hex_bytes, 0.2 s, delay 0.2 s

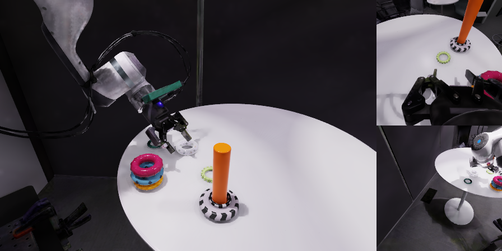R -29 401 593, 61 65 -46, -62 3 -78, 80. Camera 481, -1 48 88, 100 2 0

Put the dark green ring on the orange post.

71F7BC7397F780180118B
